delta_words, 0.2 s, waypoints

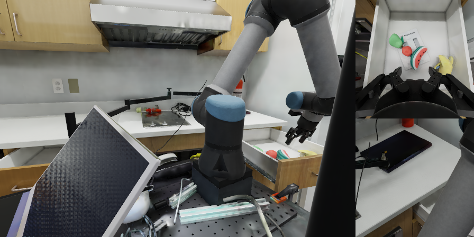R 604 328 823, -9 93 36, 97 -1 26, 80. Camera 503, 0 24 97, 100 0 0

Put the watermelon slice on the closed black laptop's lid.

R left 2 down 13 away 7 tipaway 0 close 1
